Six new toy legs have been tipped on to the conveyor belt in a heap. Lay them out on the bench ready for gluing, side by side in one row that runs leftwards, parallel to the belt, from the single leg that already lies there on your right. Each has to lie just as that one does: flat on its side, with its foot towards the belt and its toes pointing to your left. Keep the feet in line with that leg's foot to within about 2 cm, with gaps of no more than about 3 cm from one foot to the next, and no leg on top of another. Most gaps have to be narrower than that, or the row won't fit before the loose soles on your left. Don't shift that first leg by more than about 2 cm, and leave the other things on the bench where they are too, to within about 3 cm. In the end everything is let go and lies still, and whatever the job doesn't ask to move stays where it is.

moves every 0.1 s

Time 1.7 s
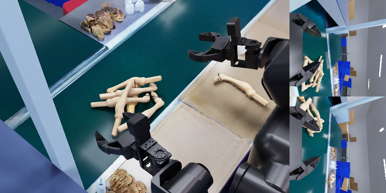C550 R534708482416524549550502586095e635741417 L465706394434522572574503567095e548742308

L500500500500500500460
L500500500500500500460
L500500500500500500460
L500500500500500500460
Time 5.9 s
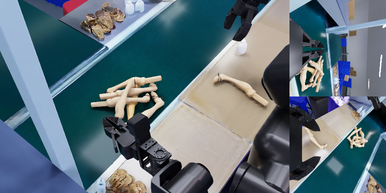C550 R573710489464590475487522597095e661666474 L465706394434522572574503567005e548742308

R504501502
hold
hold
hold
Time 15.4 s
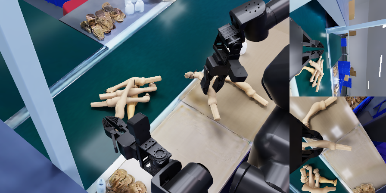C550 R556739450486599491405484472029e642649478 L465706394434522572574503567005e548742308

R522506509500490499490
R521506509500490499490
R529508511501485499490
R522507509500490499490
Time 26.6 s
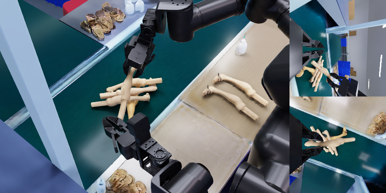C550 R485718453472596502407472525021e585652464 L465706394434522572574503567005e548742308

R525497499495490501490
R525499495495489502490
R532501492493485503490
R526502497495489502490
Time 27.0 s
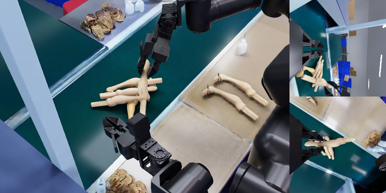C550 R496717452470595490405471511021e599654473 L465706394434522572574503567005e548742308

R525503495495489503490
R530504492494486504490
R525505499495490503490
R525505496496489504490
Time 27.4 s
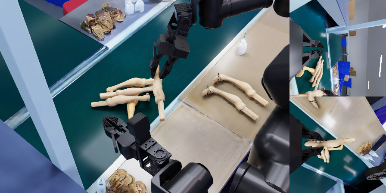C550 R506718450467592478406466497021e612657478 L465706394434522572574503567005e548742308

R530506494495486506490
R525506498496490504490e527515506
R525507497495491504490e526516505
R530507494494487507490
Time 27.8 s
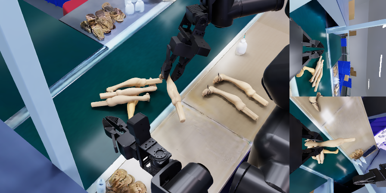C550 R517721448465587466411458484021e623663481 L465706394434522572574503567005e548742308

R524507498496491505490
R524507497496491505490
R530508494495487508490
R525509499496491505490
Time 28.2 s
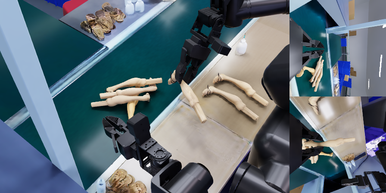C550 R528723447463582456419449473021e634666481 L465706394434522572574503567005e548742308

R525510499496491506490
R530510496495488509490
R524511500496493505490
R523511499496493506490
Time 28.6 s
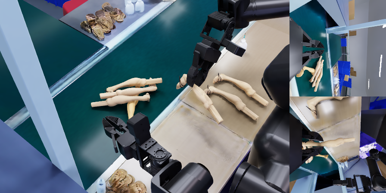C550 R537726446462576447427440467021e640669480 L465706394434522572574503567005e548742308

R529512497495489510490
R524511501496492507490
R522512500496493507490
R526515497495490511490
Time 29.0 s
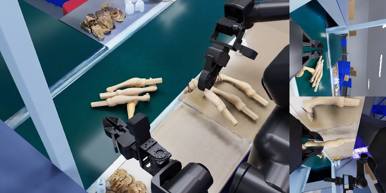C550 R548731444460566436444427460021e644672479 L465706394434522572574503567005e548742308

R522515500496493507490
R514519500496494508490
R513526498495491512490
R512522498496493507490
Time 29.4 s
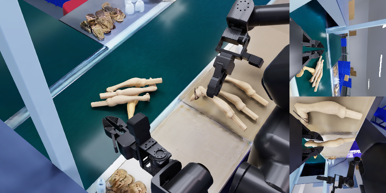C550 R556740443460557428459419459021e644677479 L465706394434522572574503567005e548742308

R503519499497497504490e495517498
R500523500497497506490e493519498
R501523498498498503490
R500514499
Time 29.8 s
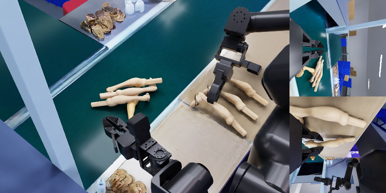C550 R556748443459553425465416460021e643682478 L465706394434522572574503567005e548742308

R498506500499500500514
R500503500499500500510
R500501500500500500508
hold
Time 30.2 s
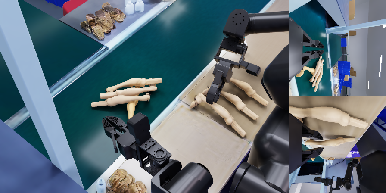C550 R556750443459552425465415460030e642683478 L465706394434522572574503567005e548742308

hold
hold
hold
R504502505
R508505511501500499500
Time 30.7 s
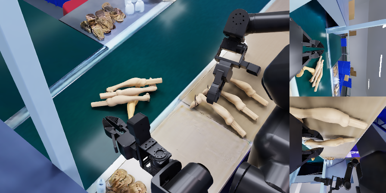C550 R557750444460552425465415460030e642683478 L465706394434522572574503567005e548742308

R506511510508500494500
R502514504514500490500
R500511499515500489500
R502510499516500489500
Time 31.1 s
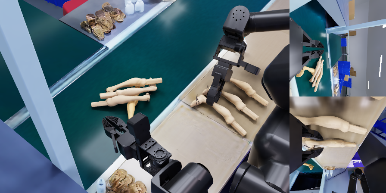C550 R558756447468571438453431445030e642681479 L465706394434522572574503567005e548742308

R507491508509499494500
R513474515
R509462522500501500532
R503455519500501501532
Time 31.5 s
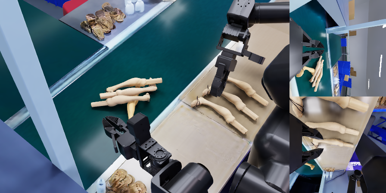C550 R562744452471575440452435442045e644676479 L465706394434522572574503567005e548742308

R500472512501500501525
R500493505501500500509
hold
hold
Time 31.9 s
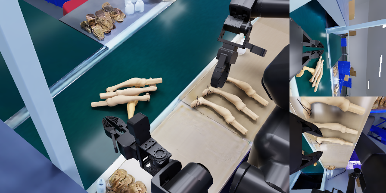C550 R562740454470575441452435441062e644674479 L465706394434522572574503567005e548742308

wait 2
R485499499505498503500
R470498499510496506500
R473497497509495506500
R473497498509495505500
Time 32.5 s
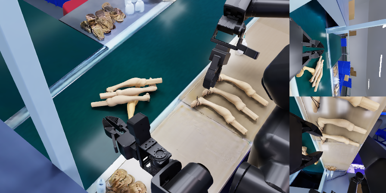C550 R554739453469579447458438433062e641674480 L465706394434522572574503567005e548742308

R468498499512495506500
R472496497509495506500
R473496498509495505500
R467497499512494506500
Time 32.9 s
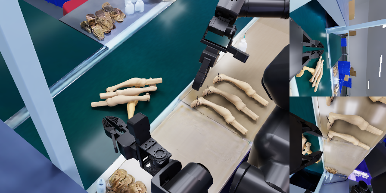C550 R541739453466584458468447421062e632673481 L465706394434522572574503567005e548742308

R472496498510495505500
R473497498509495505500
R467498500512494505500
R472496498509495505500
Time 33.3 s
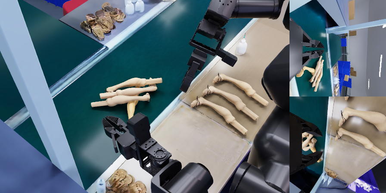C550 R529738452464587467478458412062e623673480 L465706394434522572574503567005e548742308

R471496499510496505500
R467497500512495505500
R472496497509495504500
R472496500510495503500
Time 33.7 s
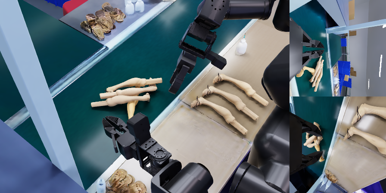C550 R518737452461589477487470406062e613672479 L465706394434522572574503567005e548742308

R466497501512494504500
R472497498509495503500
R475498500509495503500
R473499501511495503500
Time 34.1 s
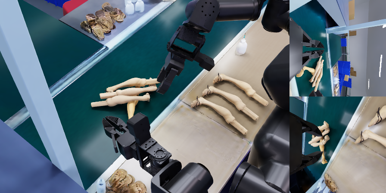C550 R506736451458590488495484401062e603670476 L465706394434522572574503567005e548742308

R474498497510495502500
R485499500506497501500
R488499501504498501500
R487500502505498501500
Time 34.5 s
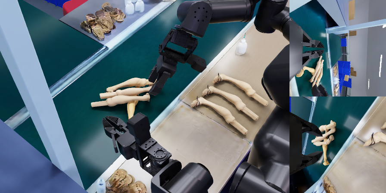C550 R499736451457590494500493400062e596669473 L465706394434522572574503567005e548742308

R487499499505497501500
R490499500504498501500
R492499501504499501500
R492500501503499500500
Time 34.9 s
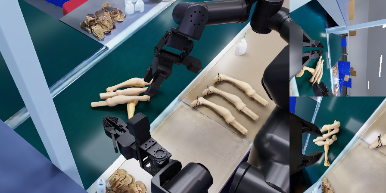C550 R495735450456590497503498400062e592668471 L465706394434522572574503567005e548742308

R491500501503499500500
R492500501503498501500
R493500501503498501500
R496500501
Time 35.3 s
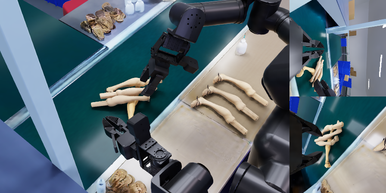C550 R492735451455589499505502400062e590667469 L465706394434522572574503567005e548742308

hold
hold
hold
hold
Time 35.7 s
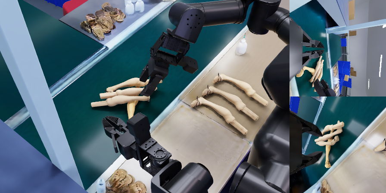C550 R492735451455589500505502400062e589667469 L465706394434522572574503567005e548742308

hold
R497514501504500501469
R494529502508500501469
R497531497507499500475
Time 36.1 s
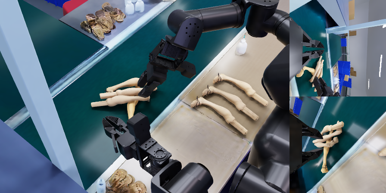C550 R490742452454589506505509401036e588670468 L465706394434522572574503567005e548742308

R494526498504499500491
R490523501503500501500
R492521500
R495515500
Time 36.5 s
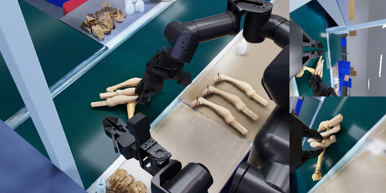C550 R487750452453588509505513401031e586674466 L465706394434522572574503567005e548742308

R496507500500500500469
R499503500500500500469
R500501499500500500479
R500501499500500500483
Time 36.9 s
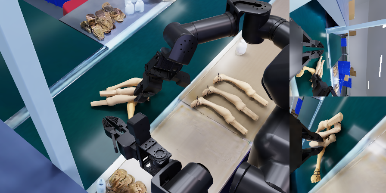C550 R486751452453588510505514401018e585674465 L465706394434522572574503567005e548742308

R500501499500500500483
R500501499499500500483
R500491499
R500480499
R499463500
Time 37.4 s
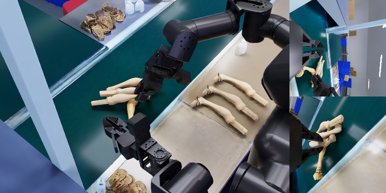C550 R487747452455589509505513401018e585672466 L465706394434522572574503567005e548742308

R498454501
R505452499
R511453497
R507471497
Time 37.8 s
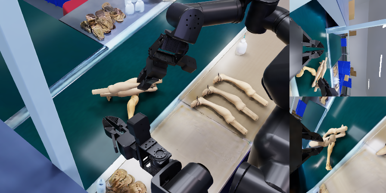C550 R490731451454588509505513401018e587665467 L465706394434522572574503567005e548742308

R500488498
hold
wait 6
R507497498501492498490
R515495496502485496490
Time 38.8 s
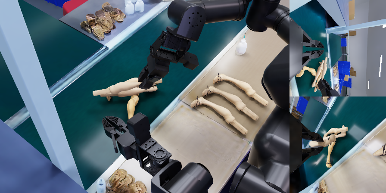C550 R492729450455589506513513402018e588663468 L465706394434522572574503567005e548742308

R517493497503482496490
R517495496503481496490
R518497496503481496490
R519498496502481496490e514480506
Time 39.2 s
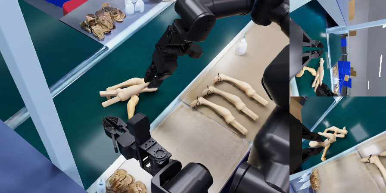C550 R498727448459591497537514408018e591659470 L465706394434522572574503567005e548742308

R519500497502481497490e517480507
R519501499503482498490
R520503497502481498490
R519503496501481499490
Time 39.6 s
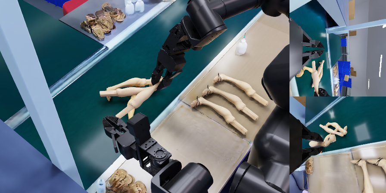C550 R506727446464593488561513422018e598652472 L465706394434522572574503567005e548742308

R519504497501481499490
R520504496500481499490
R520504496500481500490
R520505497500481500490
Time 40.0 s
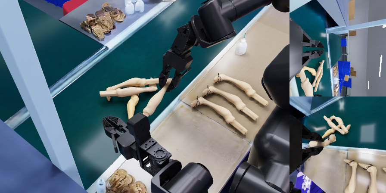C550 R514728443470592477582513445018e608651476 L465706394434522572574503567005e548742308

R520505497500481500490
R519505497499481501490
R519506496499481502490
R519507497499482502490
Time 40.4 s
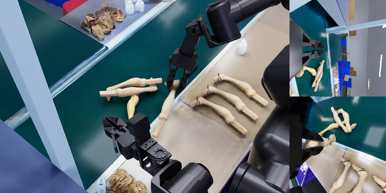C550 R521729441475591468594515470018e616652478 L465706394434522572574503567005e548742308

R520507496498482502490
R520507497498482502490
R520508496497482503490
R518508497497482504490
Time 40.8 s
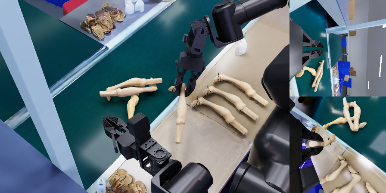C550 R529731438480589458598520496018e622656480 L465706394434522572574503567005e548742308

R518509499497483504490
R518509499497483504490
R518511499497483505490
R518511499497483505490
